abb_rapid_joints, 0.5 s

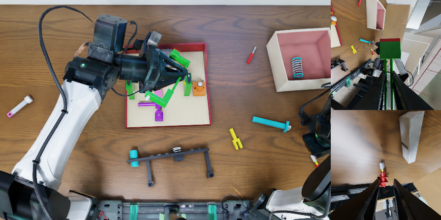R joints -33 95 56 -55 26 -47, 172 -452 67, -30 -33 -90, 31 -92 24, 30. L joints -19 89 81 -35 64 -60, 310 -13 319, 2 -95 -31, 19 -30 94, 16. Camera 24 27 900, 32 0 -95, 0 -100 0
T_ROB_R: MoveAbsJ [-32.6,94.8,55.8,-55.0,25.8,-46.9], vmax, fine, tool0;
T_ROB_R: g_MoveTo 29.7;
T_ROB_L: MoveAbsJ [-19.2,89.2,80.9,-35.2,64.3,-59.9], vmax, fine, tool0;
T_ROB_L: g_MoveTo 15.6;

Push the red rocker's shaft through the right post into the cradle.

T_ROB_R: MoveAbsJ [-33.2,95.8,53.7,-55.2,26.4,-47.4], vmax, fine, tool0;
T_ROB_R: g_MoveTo 29.8;
T_ROB_L: g_MoveTo 0.0;
